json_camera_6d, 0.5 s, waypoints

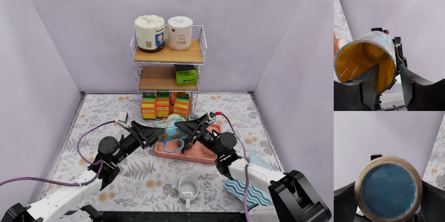R 43 65 706, -78 -58 23, -5 43 90, 86. L -23 74 664, 74 -60 31, 7 -40 -92, 36. Camera 862, 0 -64 -77
{"right": {"position": [0.043, 0.065, 0.706], "rotation": [0.624, -0.690, 0.367, -0.053, 0.431, 0.901], "gripper": 0.086}, "left": {"position": [-0.023, 0.074, 0.664], "rotation": [-0.668, -0.699, 0.254, 0.066, -0.396, -0.916], "gripper": 0.036}}

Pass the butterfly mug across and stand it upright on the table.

{"right": {"position": [0.043, 0.065, 0.705], "rotation": [0.620, -0.692, 0.370, -0.054, 0.433, 0.900], "gripper": 0.045}, "left": {"position": [-0.024, 0.062, 0.659], "rotation": [-0.693, -0.680, 0.239, 0.053, -0.378, -0.924], "gripper": 0.006}}
